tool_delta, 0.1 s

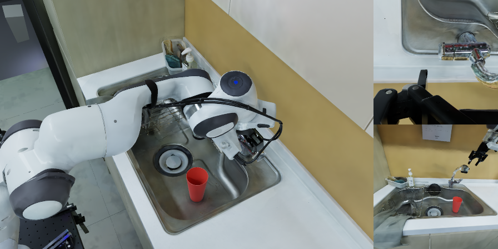R 195 783 634, 24 92 29, -55 -12 83, 78. Camera 1059, 1 75 66, 100 -1 0

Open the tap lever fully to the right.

R490488529493493494495
